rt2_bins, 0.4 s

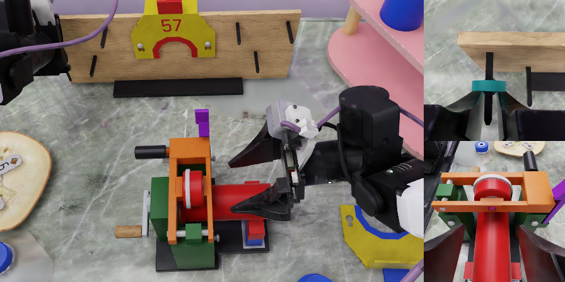R 252 -41 168, -5 99 -16, 100 5 0, 68. L 534 288 131, 83 3 -55, 3 -100 -1, 16. Camera 5 -10 706, 51 1 -86, 1 -100 -1

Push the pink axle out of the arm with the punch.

0 128 128 128 128 128 128 53 117 124 131 128 128 128 243
